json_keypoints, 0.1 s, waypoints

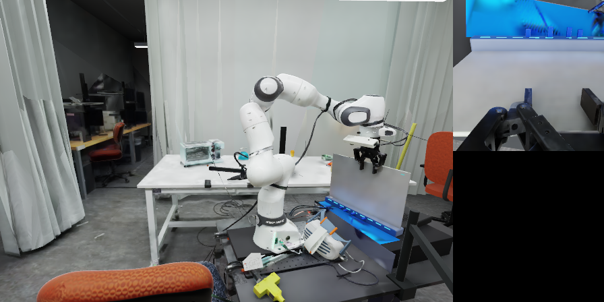R 4 -491 346, 4 -14 -99, 98 21 1, 57. Camera -811 379 665, 95 -22 -22, -22 -98 0
{"arm": {"points": [-1.7, -474.7, 465.0, -34.1, -499.4, 345.7, 41.1, -483.5, 346.8]}}

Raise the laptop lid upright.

{"arm": {"points": [-8.8, -480.8, 463.5, -42.5, -507.9, 345.1, 32.6, -492.9, 345.1]}}
